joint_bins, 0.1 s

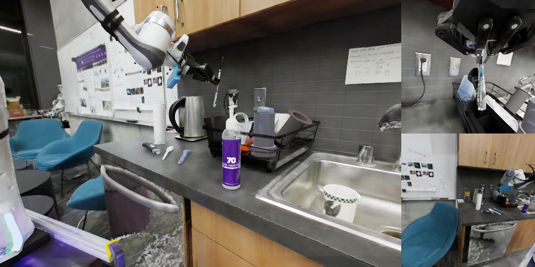R joints -14 -2 -12 -124 -96 157 98, 601 -317 294, 54 -69 -48, -72 -67 17, 12. Camera -172 -570 240, 90 38 -19, 38 -92 -3

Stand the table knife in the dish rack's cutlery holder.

128 130 128 130 128 129 128 0
